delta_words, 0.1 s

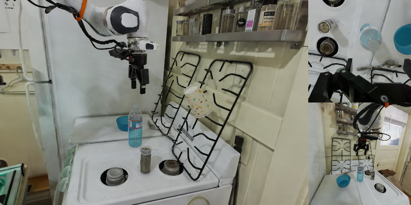R -58 202 750, 3 100 1, -49 1 87, 87. Camera 488, 2 31 95, 100 -5 0

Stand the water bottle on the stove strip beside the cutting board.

R left 7 up 2 near 3 tipleft 2
